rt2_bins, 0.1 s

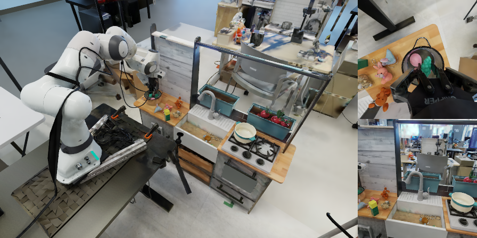R 648 197 216, -12 5 -99, 36 93 1, 35. Camera -171 -677 1152, 56 42 -71, 60 -80 0

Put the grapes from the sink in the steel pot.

0 128 128 128 128 128 128 255
